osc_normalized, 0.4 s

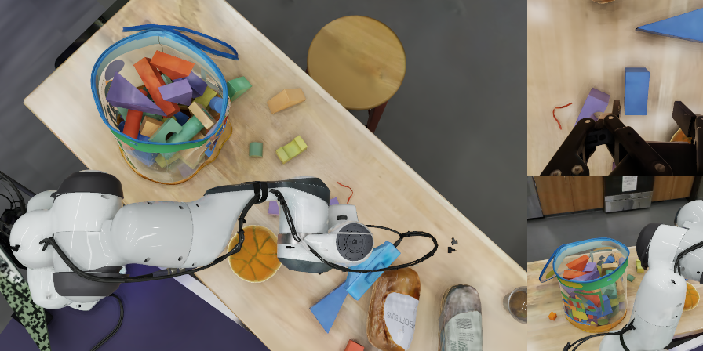R 523 334 109, 0 0 -100, -20 -98 0, 65. Camera 421 216 1436, -10 14 -99, 85 53 -1

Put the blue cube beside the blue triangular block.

[0.009, 0.001, -0.089, 0.000, 0.000, 0.000, -0.62]
